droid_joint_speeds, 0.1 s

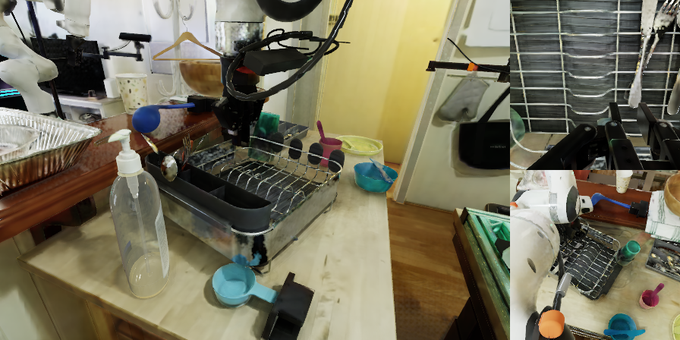R joints 10 21 4 -98 -5 118 31, 638 136 190, 0 -5 -100, 27 96 -5, 20. Camera 391 614 380, 36 -82 -44, -91 -42 4

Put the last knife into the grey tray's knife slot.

[0.03, 0.08, 0.00, -0.03, -0.02, 0.13, 0.13, 0.77]
